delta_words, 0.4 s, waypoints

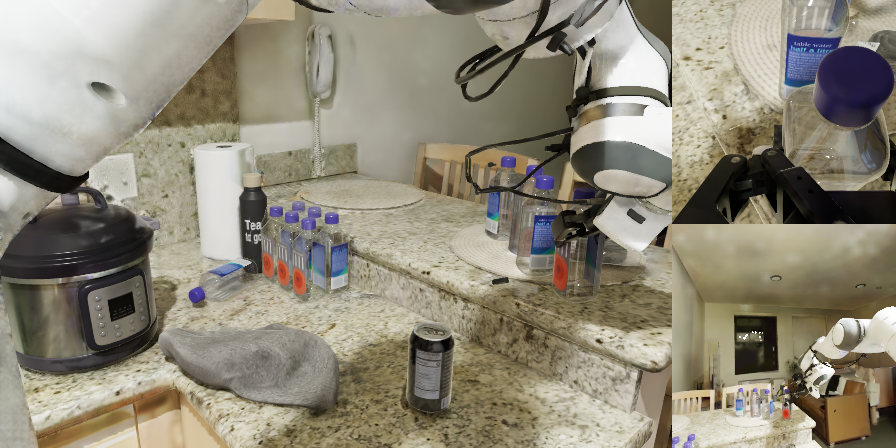R 383 267 791, -6 62 78, 99 -4 10, 62. Camera 495, 0 29 96, 100 0 0

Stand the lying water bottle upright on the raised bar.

R right 4 down 16 away 8 ccw 1 tipleft 2 close 38
